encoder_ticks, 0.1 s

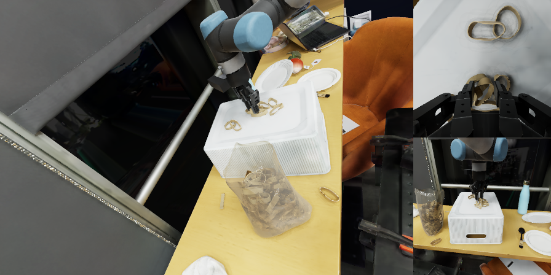R joints -199 -60 83 -112 -90 -80, 679 -89 188, 0 0 -100, 88 -48 0, 28. Camera 303 371 583, 69 -44 -57, -72 -51 -48
-213,1360,2987,774,1022,1136,28

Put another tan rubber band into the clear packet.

-205,1334,2971,816,1023,1167,0
